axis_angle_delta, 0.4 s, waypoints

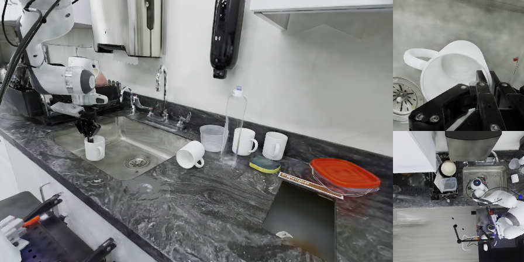R 439 350 109, -1 -1 -100, -17 99 0, 6. Camera 7 -455 503, 80 48 -36, 54 -84 8

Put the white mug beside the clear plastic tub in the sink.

position: 0.3 0.9 0.0; rotation: 0.26 -0.54 -0.80 1.4; gripper: 0.0
